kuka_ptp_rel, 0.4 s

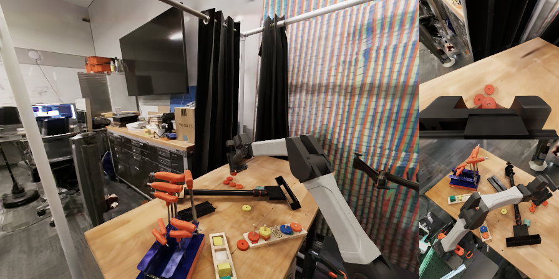R joints -20 131 114 -19 5 4, 571 -227 72, 71 -37 -60, -46 -89 0, 32. Camera 62 454 470, 69 -68 -24, -71 -71 -2

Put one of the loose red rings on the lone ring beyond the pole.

PTP_REL {A1 -0.39, A2 5.12, A3 6.46, A4 -1.13, A5 -0.31, A6 -0.23}
GRIP(20.8)
